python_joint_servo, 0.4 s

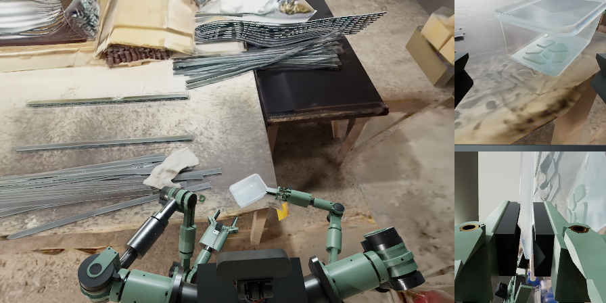R joints 102 -101 -49 -69 82 93 -14, 440 -166 83, 34 94 0, -1 0 -100, 8. L joints 11 109 67 -120 -3 122 -165, 338 45 84, 85 -47 -26, -48 -88 0, 75. Camera -117 48 1321, 55 -1 -84, -6 -100 -2
right.servo_j([1.788, -1.762, -0.852, -1.207, 1.435, 1.623, -0.237])
right.gripper.move(0.008)
left.servo_j([0.186, 1.904, 1.167, -2.100, -0.044, 2.133, -2.881])
left.gripper.move(0.075)

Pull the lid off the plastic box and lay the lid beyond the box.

right.servo_j([1.732, -1.813, -0.876, -1.277, 1.449, 1.544, -0.239])
right.gripper.move(0.000)
